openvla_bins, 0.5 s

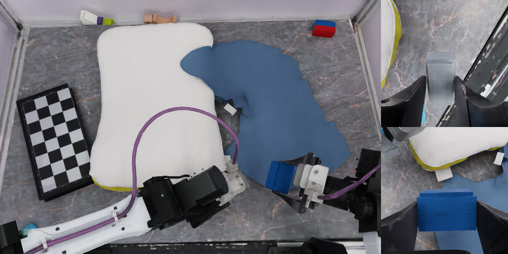R 198 111 691, -84 -20 50, 28 -95 10, 63. L 32 199 765, 46 21 86, 45 78 -43, 31. Camera 884, -1 -34 -94

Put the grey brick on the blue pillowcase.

128 128 128 128 128 128 69 125 142 155 132 123 137 0
